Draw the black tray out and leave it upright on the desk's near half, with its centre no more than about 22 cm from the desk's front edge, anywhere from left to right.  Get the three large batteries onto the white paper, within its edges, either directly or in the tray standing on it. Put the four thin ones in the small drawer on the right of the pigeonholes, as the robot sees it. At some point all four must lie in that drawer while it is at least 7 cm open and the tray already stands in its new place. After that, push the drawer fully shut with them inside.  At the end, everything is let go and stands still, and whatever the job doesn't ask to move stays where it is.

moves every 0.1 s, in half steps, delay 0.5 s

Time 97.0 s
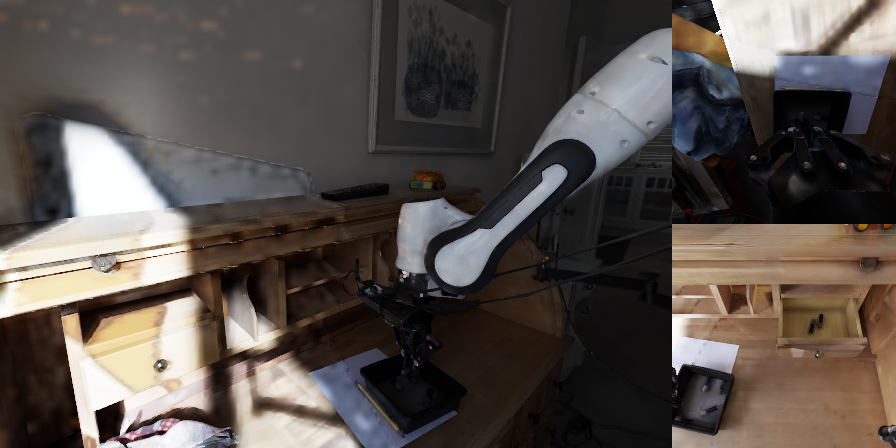C512 R534611400499600500449500586010e620478349

R558420579517448515490
R556422575519448513490
R554428577521448513490
R552430579523448511490
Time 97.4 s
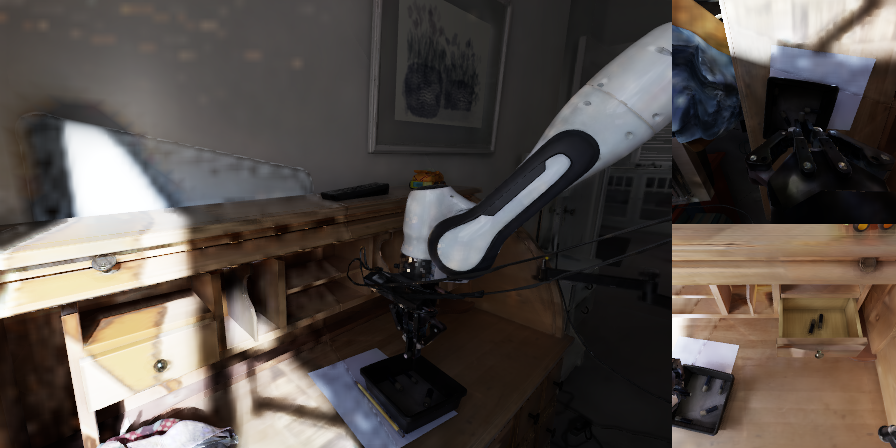C512 R537604409495600502437495578010e624477349

R551436583526448509490
R549438585528448508490
R547446581526452505490
R544452577526454503490
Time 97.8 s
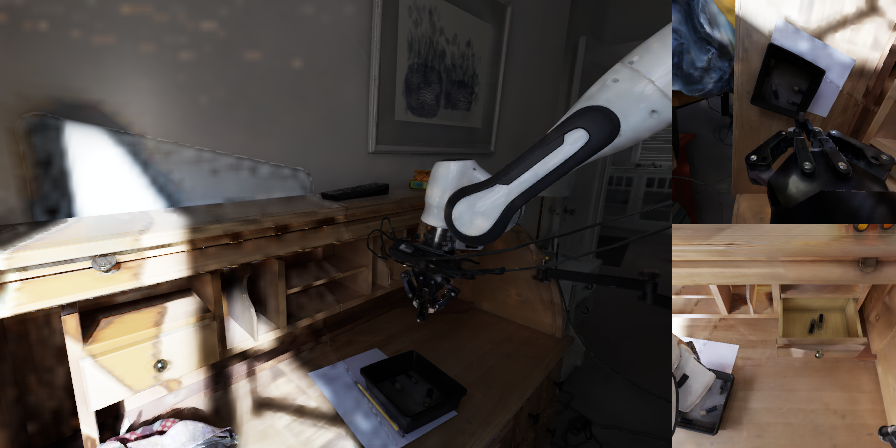C512 R546591422489599508420486559010e633473348

R535462562522462503490
R530464564522464503490
R530464568524464501490
R526468564522468501490
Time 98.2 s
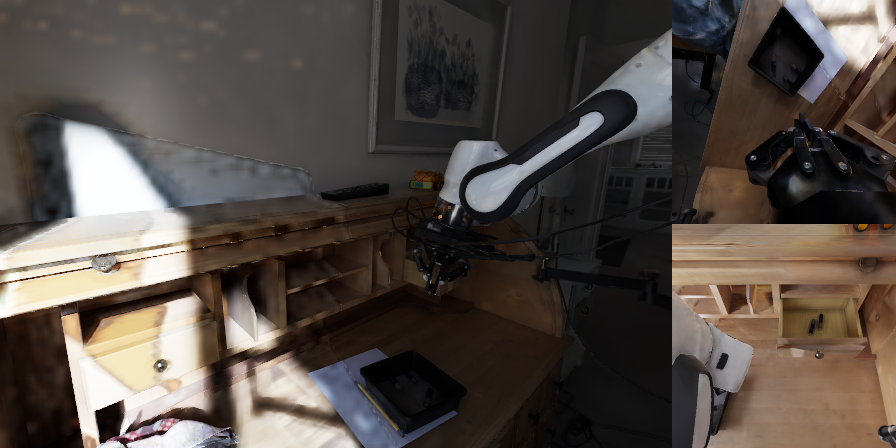C512 R553580435483597516409479535010e639471346

R528466572522466499490
R530464576524464499490
R524468569522468499490
R526474576524468497490
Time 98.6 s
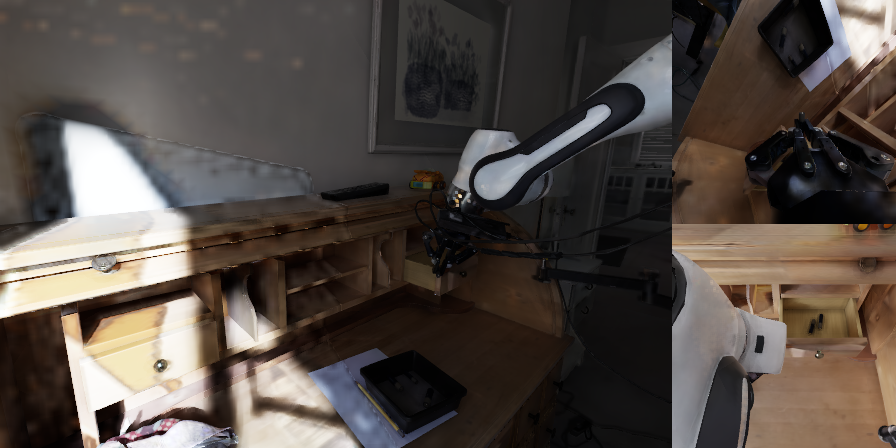C512 R560574445480595523404477514010e643470346

R527478582526466495490
R520486571522470497490
R524496579522470495490
R525506590526468493490
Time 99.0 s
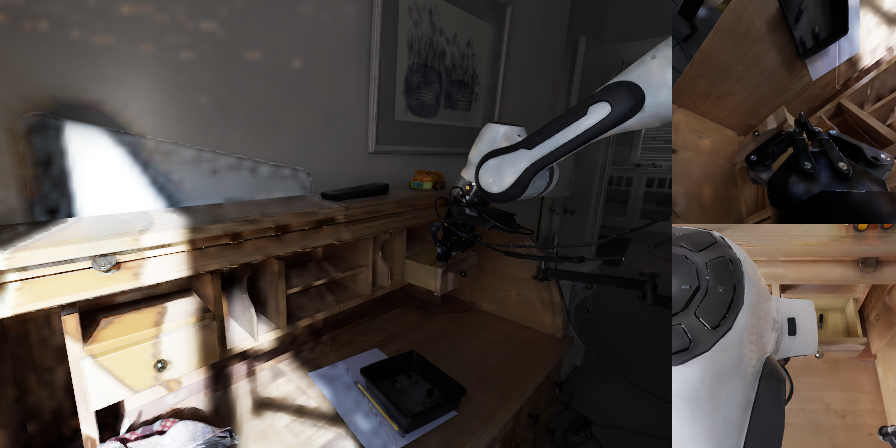C512 R566569455478593529402479496010e644470346

R519510581522472493490
R521522587525472491490
R521528593527470489490
R517528587525474491490
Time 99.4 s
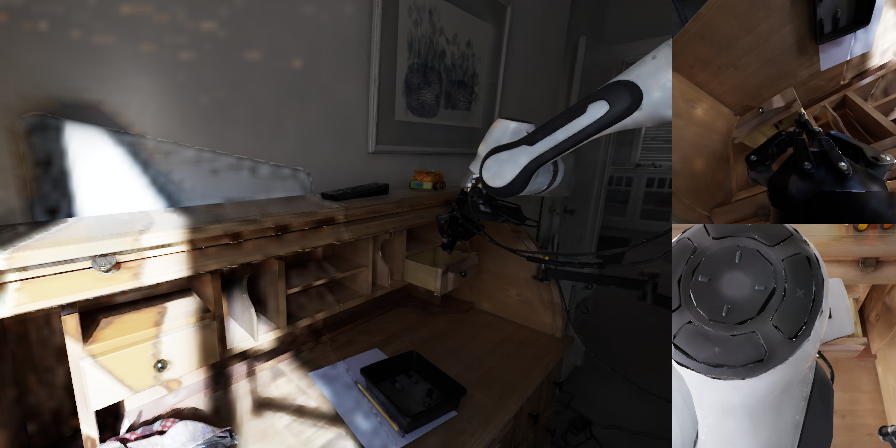C512 R571565464477591535404483479010e645470347

R509546585520480493490
R497562580516484495490
R490554564512490497490
R483560557510494499490
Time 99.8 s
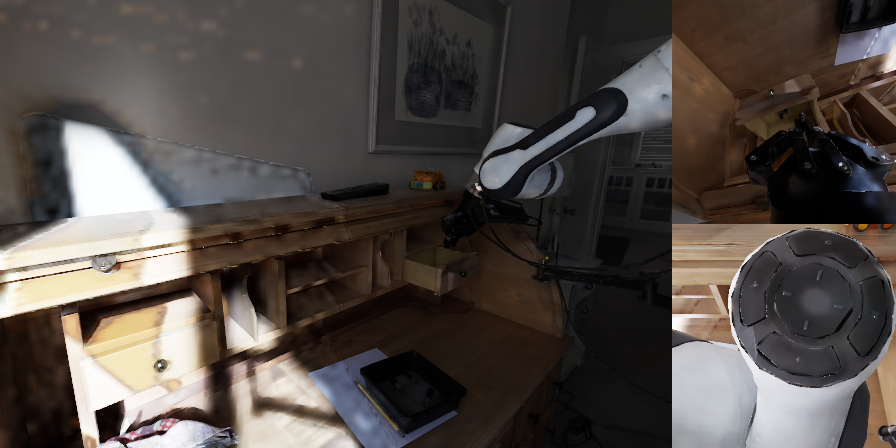C512 R576565472476589539407490466010e643471350

R479556549508496500490
R479554545508498502490
R484544541506498502490
R488540537506500502490
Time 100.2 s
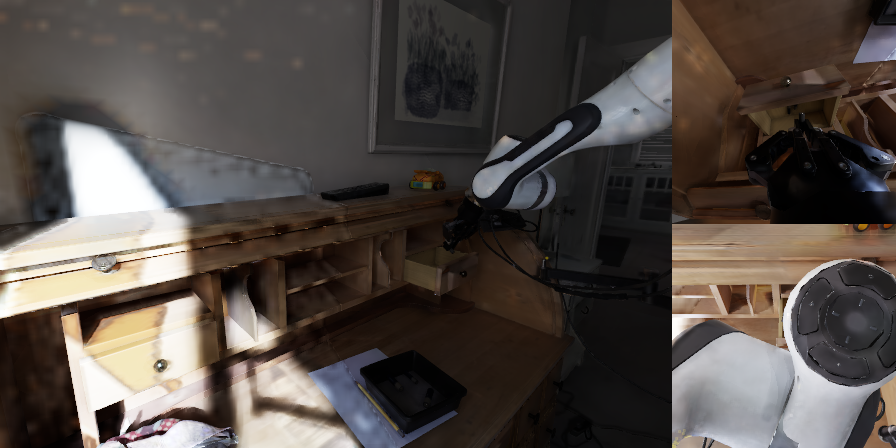C512 R579572482475586544411498454010e639474356

R490532535506500504490
R490528533508500504490
R492526530506500504490
R492526528506500502490
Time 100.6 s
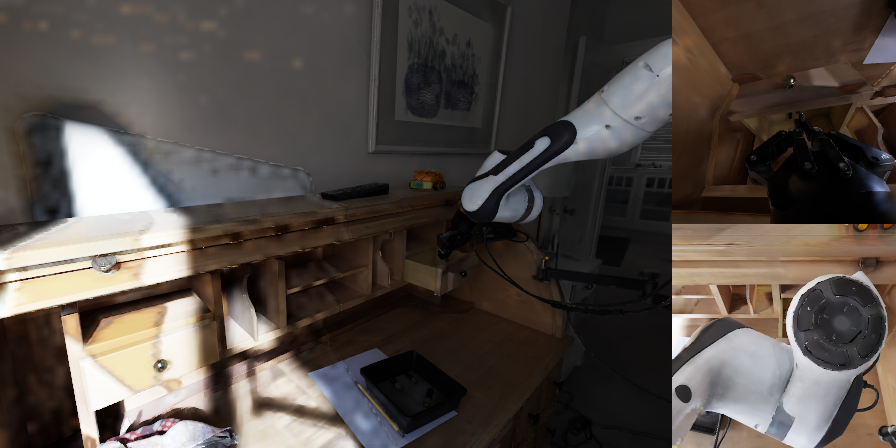C512 R577579486476586545412500452010e634478362

R494526528506498502490
R492524528506498504490
R495522526506500504490
R497516524506500504490
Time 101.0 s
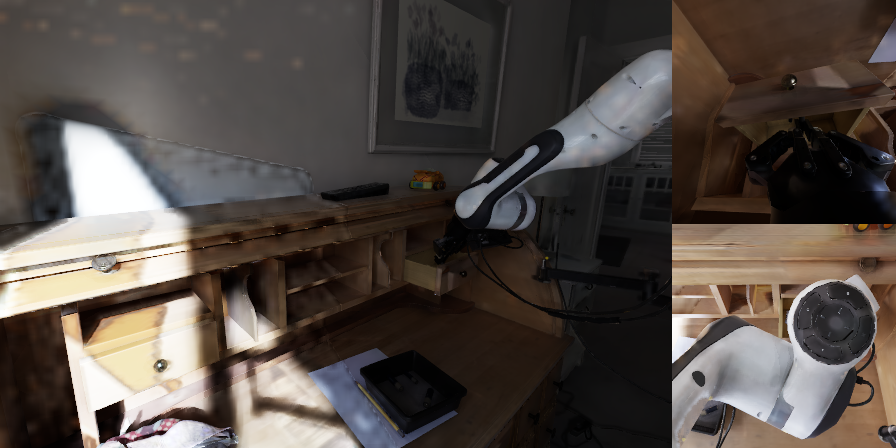C512 R575584489476586545412500453010e632480366

R499512522506500504490
R499508520506500504490
R499506518508500502490
R499506518508500502516
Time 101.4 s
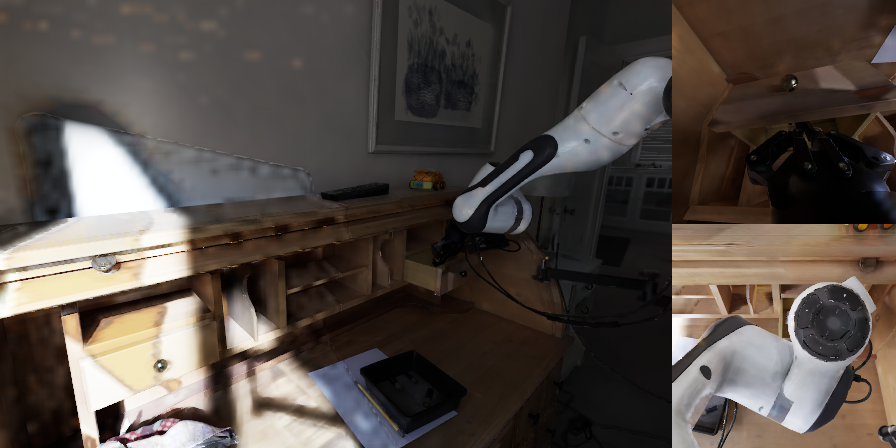C512 R574586490476586544412500452010e631482367

R499508516506500502516
R499510512504500502516
R499508510502500502508
R500502508
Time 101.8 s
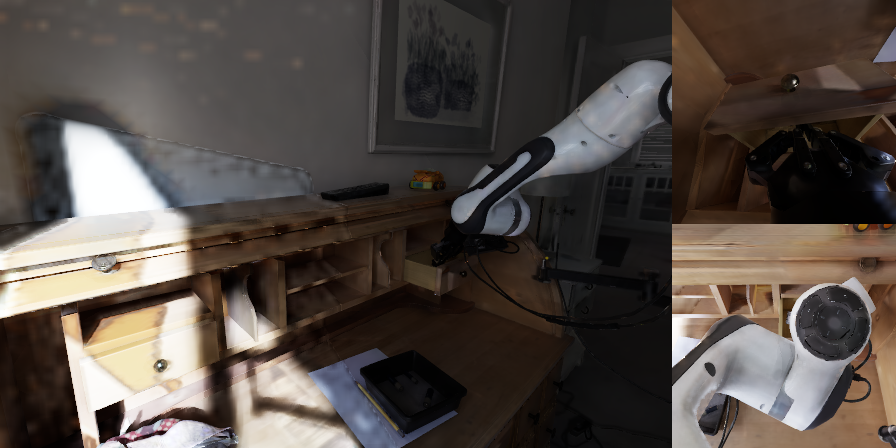C512 R574587490476586544412500452010e630482368

R500498504
hold
hold
hold
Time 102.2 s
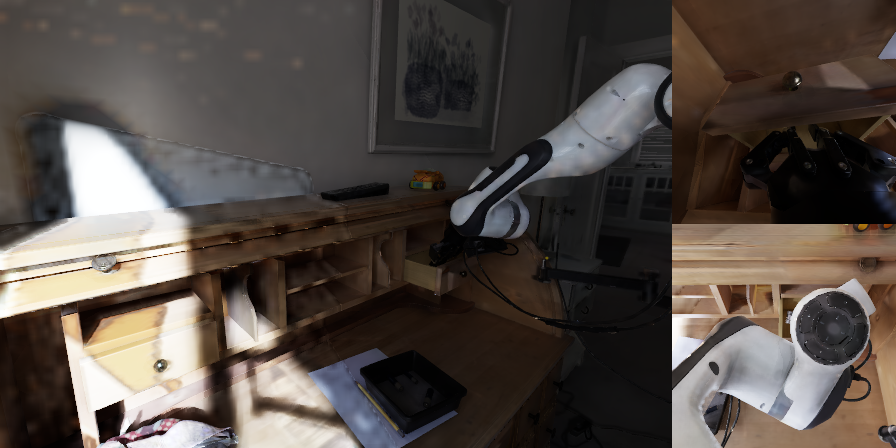C512 R574588492475585546412500452026e630483369

hold
hold
hold
hold
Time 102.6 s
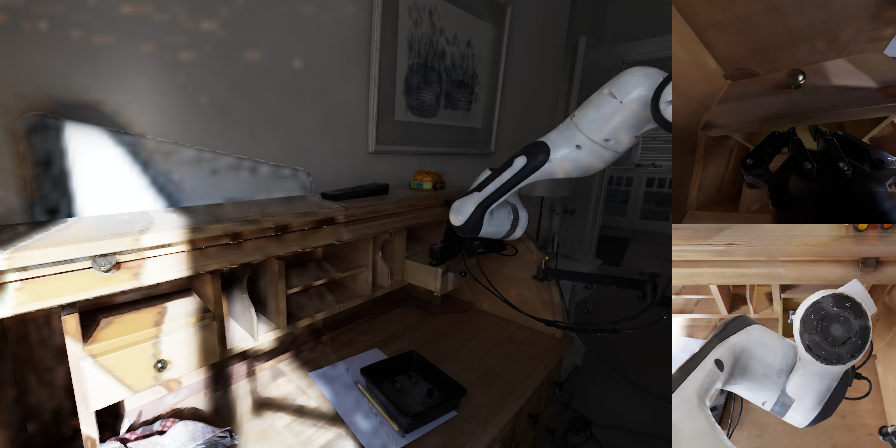C512 R574588493474584547412500452026e630484370

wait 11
R509476484
R515450475
R524420457
R533398444
R519398415492500496500
R504410390486502493500
R485440381482502491500
R475468382483502489500
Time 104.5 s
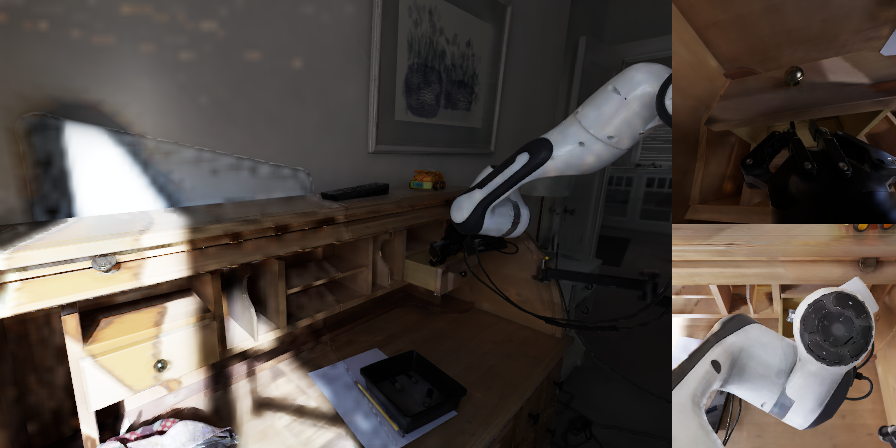C512 R574585492474584547412499452026e631482368

R474488392483504489500
R484500427489504489500
R486512433491504489500
R484520433489504487500
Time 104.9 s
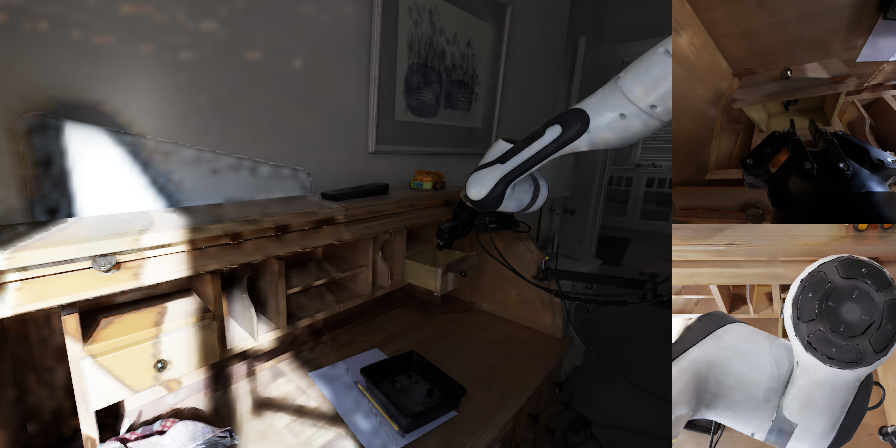C512 R576571485474585545413500450026e637475359

R478526423487506487500
R481518439491506489500
R479522439493504490500
R482530435493504488500
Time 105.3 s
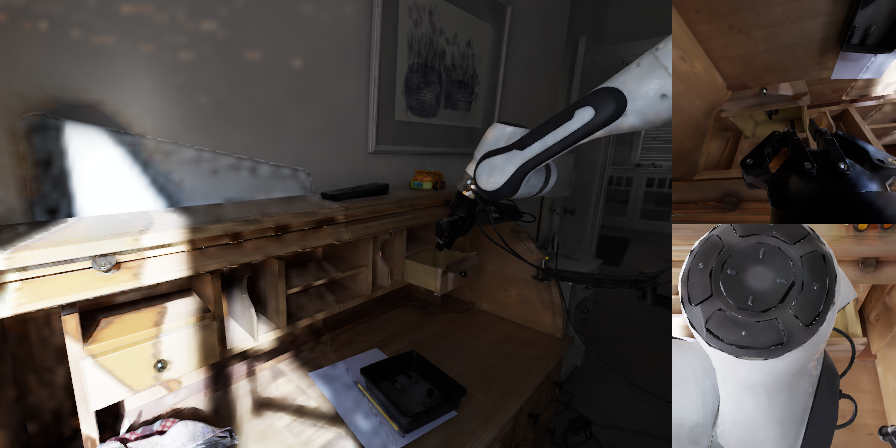C512 R570567467477590536414499449026e642471349

R478538427491504485500
R483530443493504488500
R481532445495504488500
R479538447495506486500
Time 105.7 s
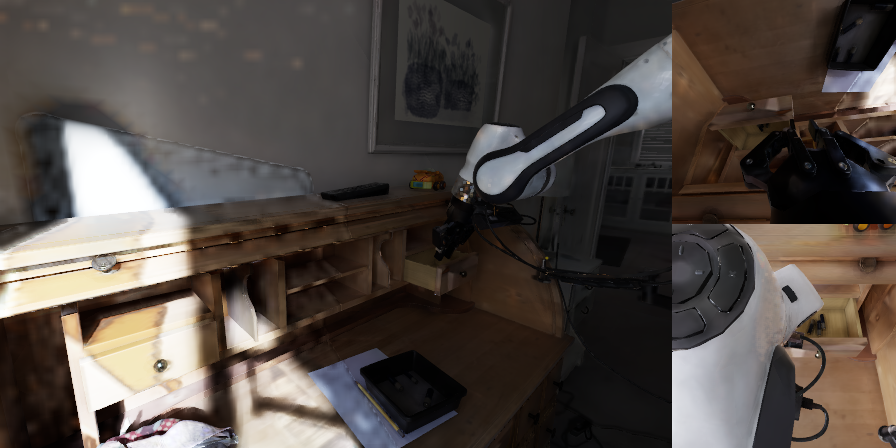C512 R567570456482594530414500448026e643470347

R475546439493506484500
R479538455495506488500
R474548462495506486500
R472558468495506484500
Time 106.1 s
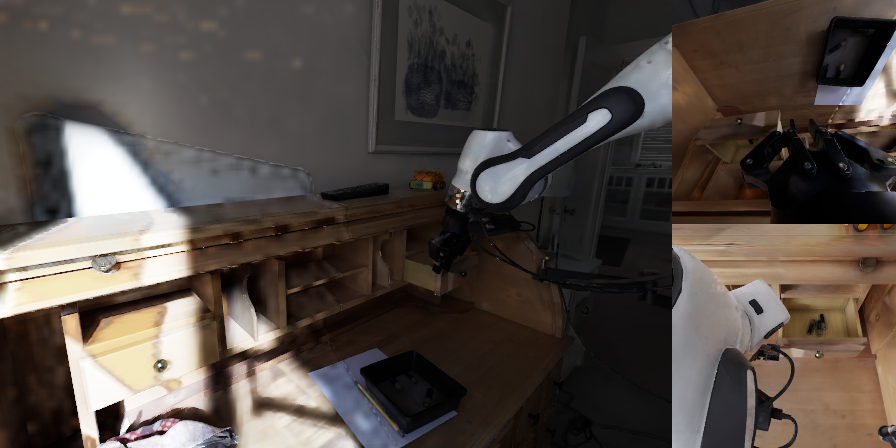C512 R563575446486596525415501447026e642470346

R466572466495506482500
R467558478497506484500
R463564488499508484500
R460568496499508482500
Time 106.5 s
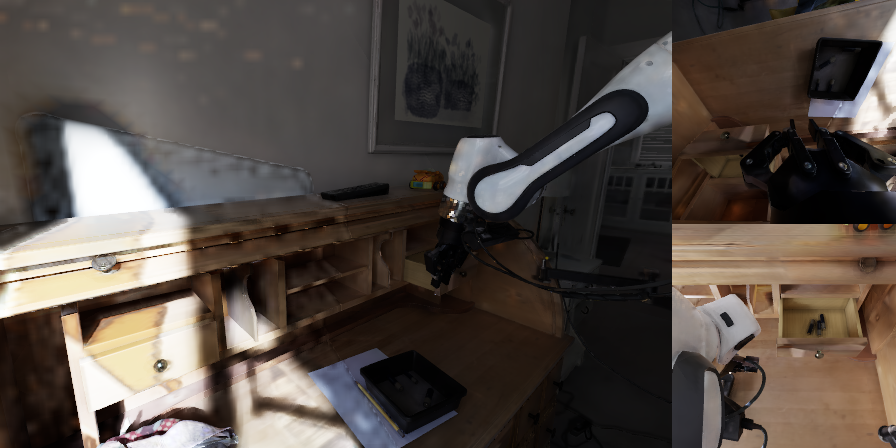C512 R560580437491598520415503447026e641470345

R456580498497510480500
R460566504499508482500
R457570510501508482500
R457570514501510482500
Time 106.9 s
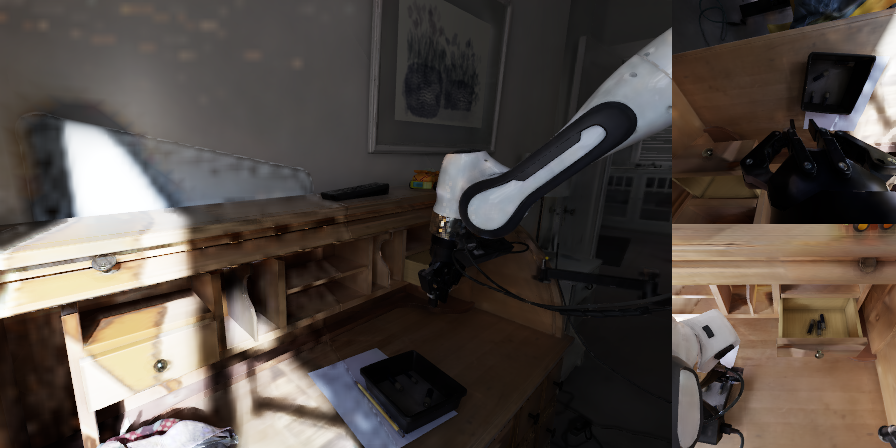C512 R556589428497599515416506447026e636472347

R459570514501510482500
R461566514503510484500
R467552516505508486500
R473544516505508488500
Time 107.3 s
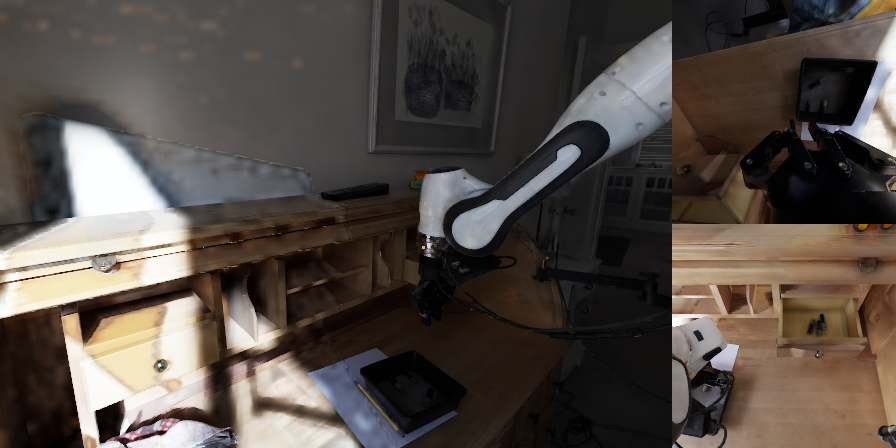C512 R552599425504599511415509448026e628475351

R477536517505506488500
R479530517505506490500
R479528517505506490500
R481526515507506490500
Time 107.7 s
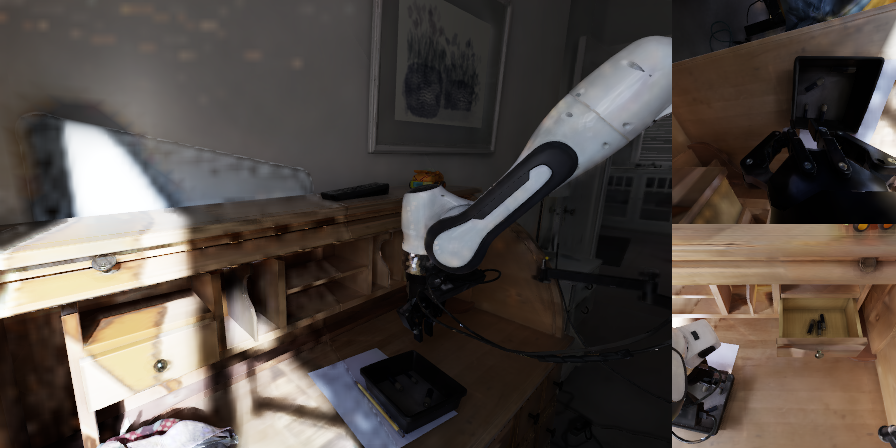C512 R547608423510599508415513449026e620480355

R481526515507506490500
R481526513507506490500
R483526513507506490500
R485520515506506492500
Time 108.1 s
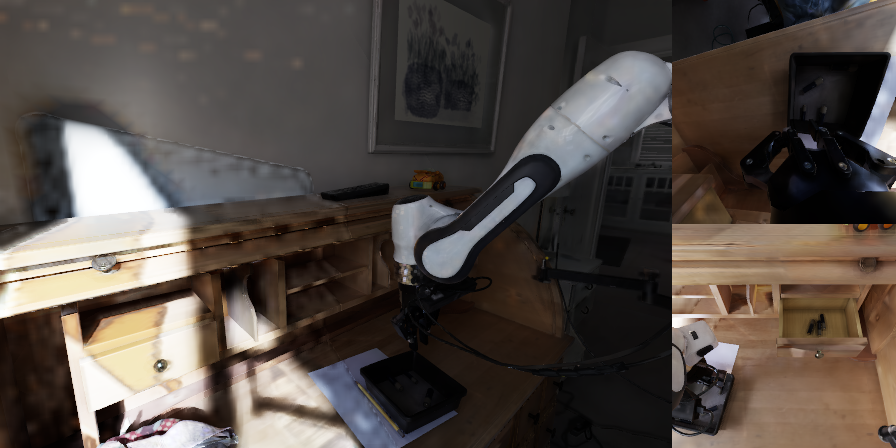C512 R545612423513599507415515450026e616483357

R489516517506506494500
R491510518506506494500
R493508516506506494500
R493508516506506494500
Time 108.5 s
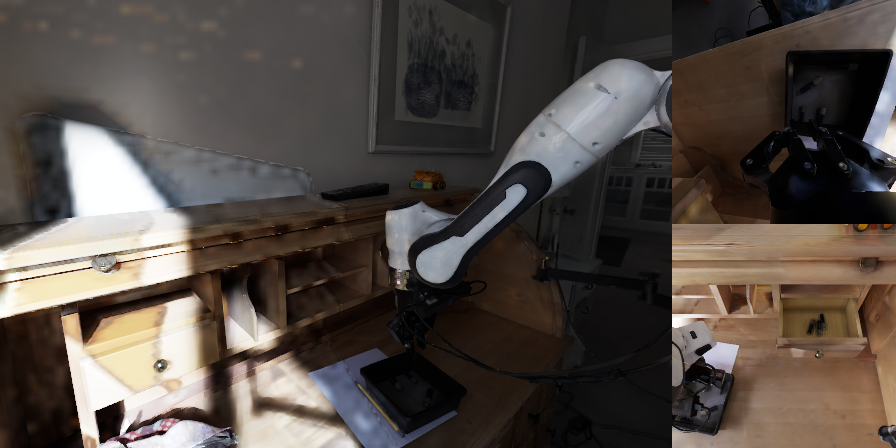C512 R544615423515599507415517450026e614485358

R493508516506506494500
R493508514506504496500
R493508510
R496504504
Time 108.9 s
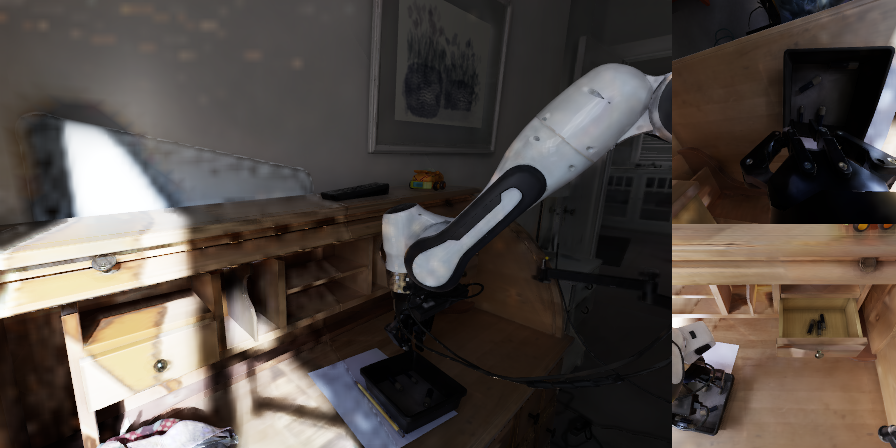C512 R543617423516598506415517450026e612487359

hold
hold
R502496500
R504498500
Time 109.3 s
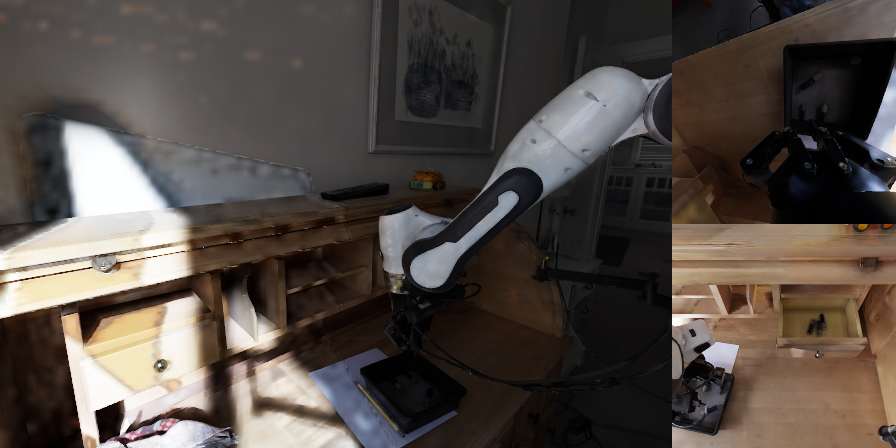C512 R542617424518598508414520452026e611488359

R504498500
R504498498
R504498498
R504498498
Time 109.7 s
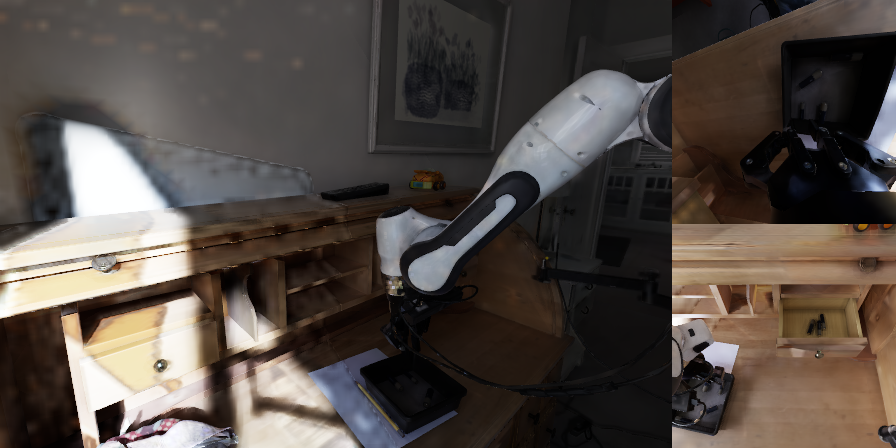C512 R542618425518598509414520453026e610489360

R504498498
R504498498
R502520498
R500542496
R500558498
R496568500
R492566504
R490558505
R490546505
R490536507
R490530507
R490528507
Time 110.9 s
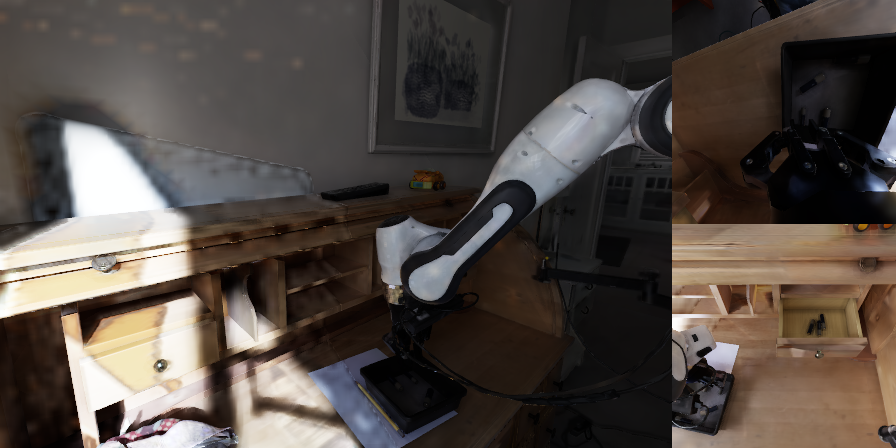C512 R543624424520598508415521452026e608491361

R490526507
R490526507
R489522509
R489520509
